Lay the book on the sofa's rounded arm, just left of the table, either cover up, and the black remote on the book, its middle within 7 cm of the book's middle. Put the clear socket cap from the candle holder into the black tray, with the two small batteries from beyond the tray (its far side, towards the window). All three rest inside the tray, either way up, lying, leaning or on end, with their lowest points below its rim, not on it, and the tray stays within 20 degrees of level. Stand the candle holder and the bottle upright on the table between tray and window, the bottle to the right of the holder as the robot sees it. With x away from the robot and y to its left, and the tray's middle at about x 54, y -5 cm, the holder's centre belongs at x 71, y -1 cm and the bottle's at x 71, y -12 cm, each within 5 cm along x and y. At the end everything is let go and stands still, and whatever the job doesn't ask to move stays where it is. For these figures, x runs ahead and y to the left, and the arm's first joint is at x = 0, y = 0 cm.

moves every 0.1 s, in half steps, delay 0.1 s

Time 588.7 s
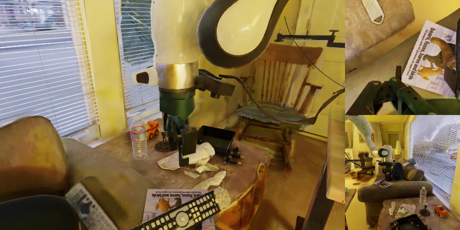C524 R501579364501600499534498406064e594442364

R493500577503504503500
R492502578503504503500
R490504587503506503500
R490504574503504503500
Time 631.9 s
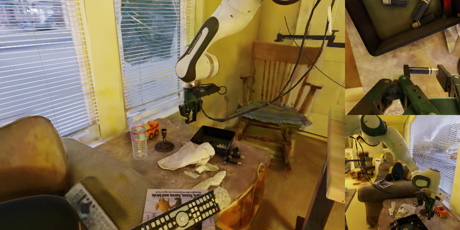C524 R520617489500600498425499434044e580478421

R502496504
R500502506
R500506506
R499506504
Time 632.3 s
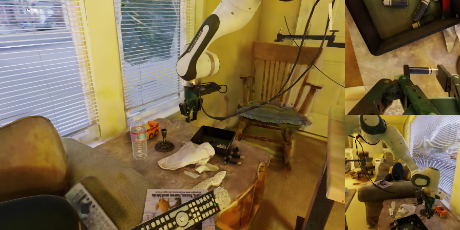C524 R521616489500600499425500434044e580476421

R497504503
R496504502
R496504502
R496504502
R496504502
R496504502
R519504490
R543504479
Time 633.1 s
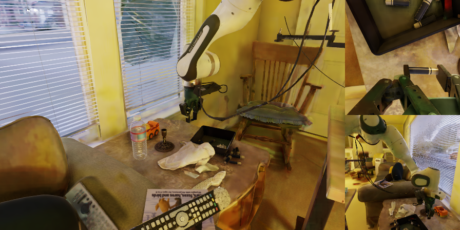C524 R521616489500600500426500433044e580476421

R569504465
R586498451
R571486453
R572478449
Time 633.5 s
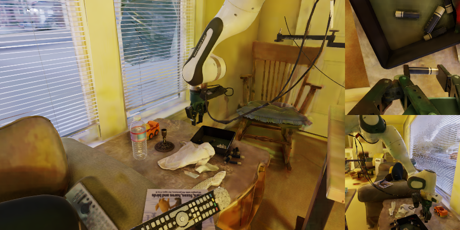C524 R531620487502600502426503433044e580473420

R576474447496502504490
R564476452496502504490
R571486450
R575494449496502504490
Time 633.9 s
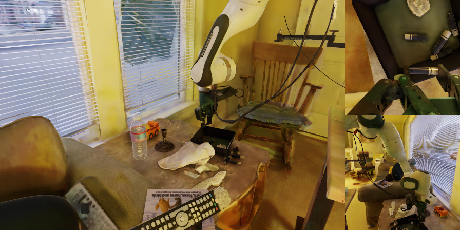C524 R540619482502600502426503433044e582467419

R561494458496502504490
R550520464496502504490
R537538474496502504490
R524542481496502504490
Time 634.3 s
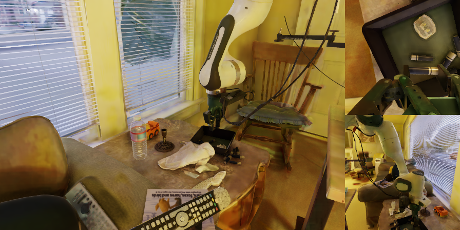C524 R548622476502600501426502433044e583465420

R516552490
R508554497e502540531
R501552501e500542530
R495550506
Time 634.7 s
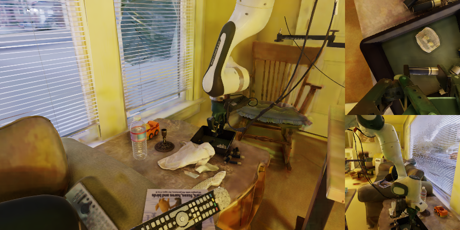C524 R551629474502600501426502433044e583469422

R494544510
R492538512
R491528510
R492526509
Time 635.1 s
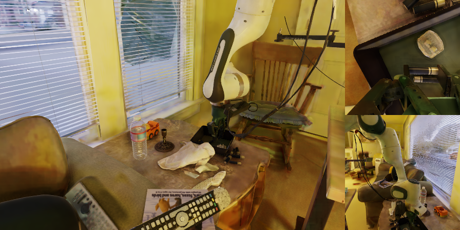C524 R551633474502600500425501433044e583472424

R492526509
R494524510
R495524509
R495524509
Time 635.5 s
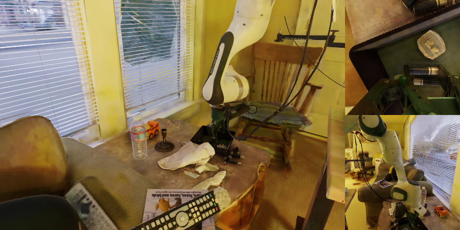C524 R551636474501600501425501433044e582475425

R495520509
R495516509
R495512509
R495510509
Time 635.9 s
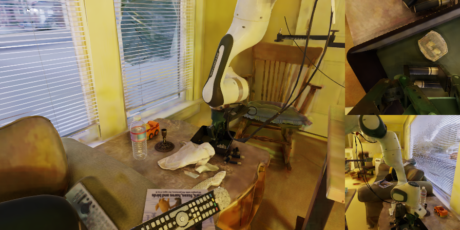C524 R551637474501600501425501433044e582476425

R495508509497500503514
R498506506499500501510
R499504501499500501510
hold
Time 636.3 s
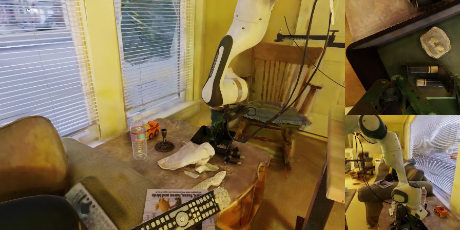C524 R550638476500600500426500433054e583477427

R498500496
R498498496
hold
hold
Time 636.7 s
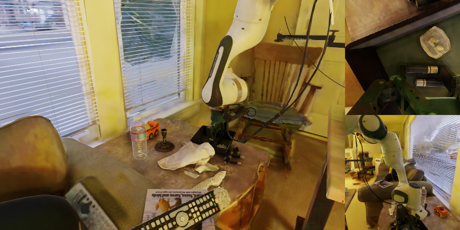C524 R550638475500600500426500433054e583477427

hold
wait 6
R501470499
R501444499
R501400499
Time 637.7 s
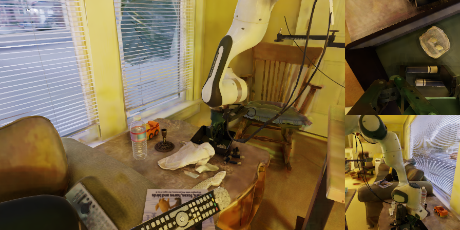C524 R549637476499600500426500433054e583475426

R507362495
R482348487497492497500
R460350478496484496500
R439388473496474496500
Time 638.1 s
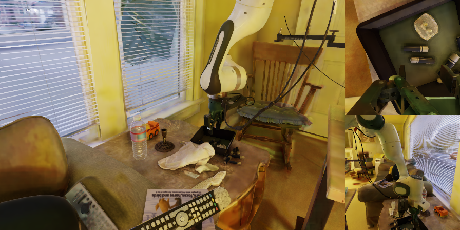C524 R544620477498600501428499431054e584466422

R432428474497470495500
R432462480498468493500
R456486493499478492500
R451492502501476493500
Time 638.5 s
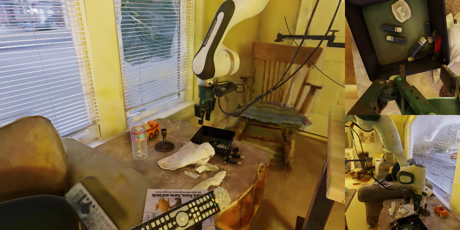C524 R530610472497600499439497421054e584459416

R442496508502474491500
R427496510502470491500
R443500511502476491500
R438502512504474493500
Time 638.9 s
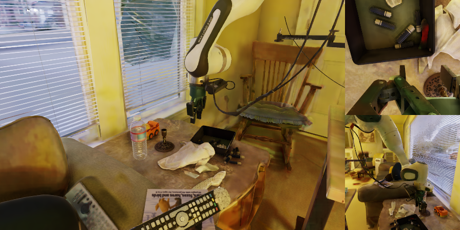C524 R520608471497600499449497414054e582461415

R433502513504472493500
R421500513504468493500e484550510
R440502514504476493500e488542511
R436504512502476494500
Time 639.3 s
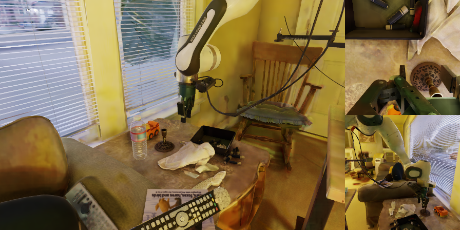C524 R510606470497600499460498408054e581465414

R431504511502474494500
R418502511502470494500
R436504512501476496500
R438512512501478496500
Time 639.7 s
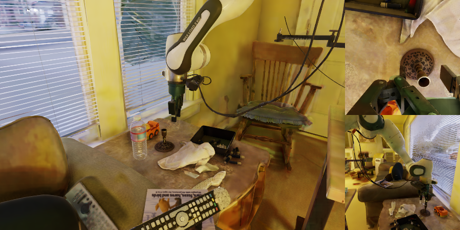C524 R499604469497600499472499404054e579470415

R444520515502478494500
R449522516502480494500
R453522517502482494500
R470520519502488494500
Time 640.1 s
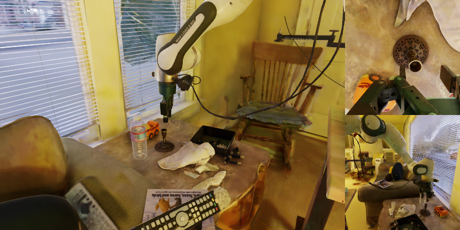C524 R491605468498600499481499402054e577477415

R484526521502492494500
R497530521501494496500
R503532521501496496500
R505530518501496496500
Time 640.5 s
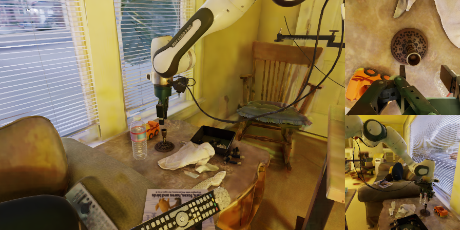C524 R488608468498600499485499401054e577482416

R505528518502498494500
R505526515
R505526515
R505520515
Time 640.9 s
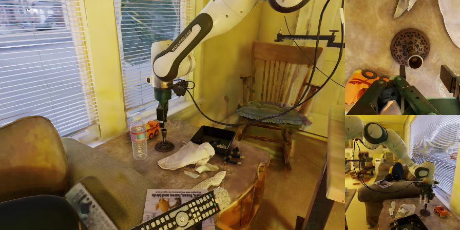C524 R488612468498600499485499401054e576485416

R507514517
R507508517
R508506518
R510504516
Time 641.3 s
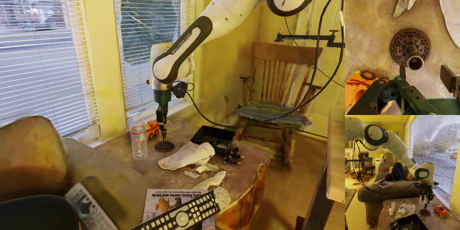C524 R487613468498600499486499401054e576487416

R510506516
R508506515
R505504510
R500502503
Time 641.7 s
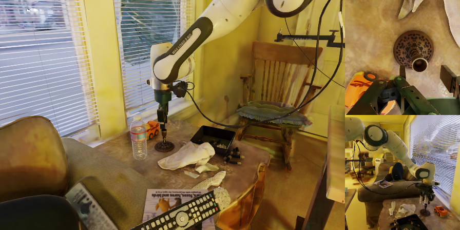C524 R489613471500600500486500401054e577488417

hold
R498500496
hold
hold
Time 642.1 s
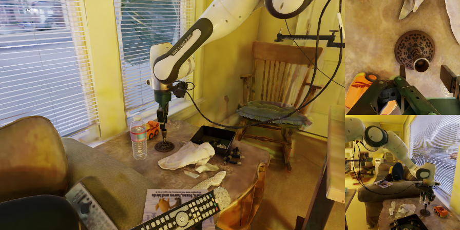C524 R488614470500600500485500401054e577489418

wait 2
R500518500
R499536501
R499546501
R499552501
R497544503
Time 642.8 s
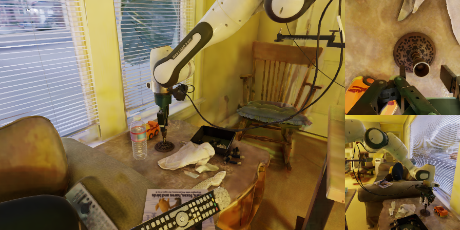C524 R489619469501600500485500401054e577492418

R495536506
R493526507
R492520509
R493512507
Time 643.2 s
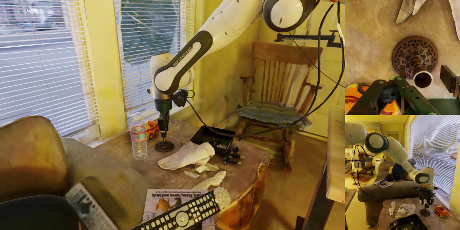C524 R489624469502600500486500401054e577497418

R493506507
R493502507
R493500507
R495500506
